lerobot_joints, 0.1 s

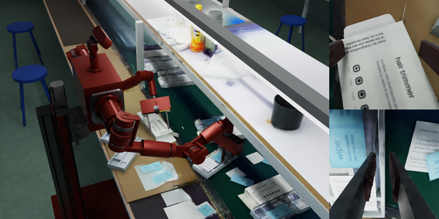R joints 162 -80 -111 -43 26 112 -11, 523 -327 44, 0 1 -100, 33 -95 -1, 16. L joints -108 -94 138 -112 -38 94 39, 317 31 51, -7 -64 -76, -98 20 -8, 94. Camera -258 -1452 1267, 31 76 -56, 93 -38 0
{"right_j1.pos": 162.5, "right_j2.pos": -80.2, "right_j3.pos": -111.3, "right_j4.pos": -43.1, "right_j5.pos": 25.7, "right_j6.pos": 112.0, "right_j7.pos": -11.5, "right_grip.pos": 17, "left_j1.pos": -107.9, "left_j2.pos": -94.2, "left_j3.pos": 137.7, "left_j4.pos": -112.0, "left_j5.pos": -38.4, "left_j6.pos": 93.7, "left_j7.pos": 39.0, "left_grip.pos": 100}

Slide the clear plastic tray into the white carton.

{"right_j1.pos": 161.8, "right_j2.pos": -81.5, "right_j3.pos": -107.1, "right_j4.pos": -42.5, "right_j5.pos": 21.0, "right_j6.pos": 112.2, "right_j7.pos": -13.5, "right_grip.pos": 16, "left_j1.pos": -110.6, "left_j2.pos": -93.0, "left_j3.pos": 135.8, "left_j4.pos": -109.5, "left_j5.pos": -43.1, "left_j6.pos": 94.5, "left_j7.pos": 36.6, "left_grip.pos": 98}
